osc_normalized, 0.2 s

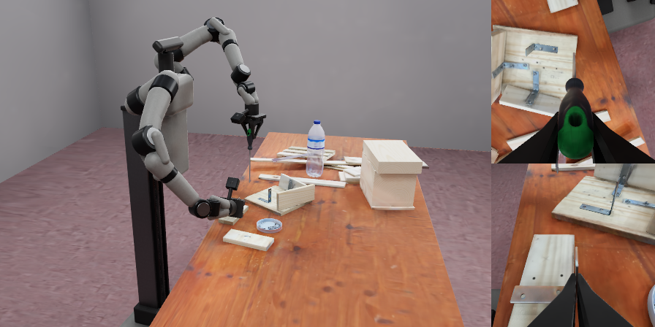R 316 -92 65, 1 94 -35, 100 -1 0, 1. L 294 117 283, 0 0 -100, -95 30 0, 24. Camera 923 -1647 847, -33 88 -34, 94 35 0

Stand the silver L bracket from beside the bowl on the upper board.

[0.000, 0.037, -0.021, 0.000, 0.000, 0.000, 1.00, 0.000, 0.000, 0.000, 0.000, 0.000, 0.000, 0.70]
